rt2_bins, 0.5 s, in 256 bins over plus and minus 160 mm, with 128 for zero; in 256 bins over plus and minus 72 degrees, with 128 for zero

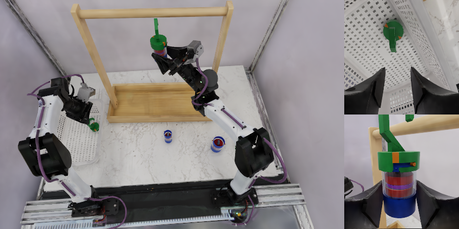R 442 -21 469, 54 66 53, 78 -63 -1, 48. L 370 365 143, 25 -18 -95, -49 -87 3, 39. Camera -105 -36 965, 50 -2 -87, -6 -100 -1

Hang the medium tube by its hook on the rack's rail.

0 128 128 128 128 128 128 241 128 128 128 128 128 128 136
